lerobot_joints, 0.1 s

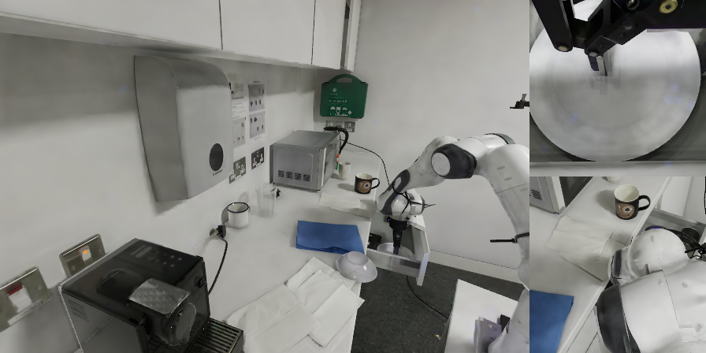R joints -29 43 -15 -109 18 144 -70, 413 -416 -189, -9 7 -99, 25 -96 -9, 85. Camera 226 789 591, 60 -71 -36, -76 -64 -1
{"j1.pos": -29.3, "j2.pos": 43.1, "j3.pos": -15.1, "j4.pos": -109.4, "j5.pos": 17.7, "j6.pos": 143.6, "j7.pos": -69.7, "grip.pos": 97}

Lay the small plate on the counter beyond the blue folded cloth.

{"j1.pos": -29.2, "j2.pos": 38.8, "j3.pos": -15.0, "j4.pos": -112.5, "j5.pos": 17.6, "j6.pos": 141.0, "j7.pos": -70.1, "grip.pos": 97}
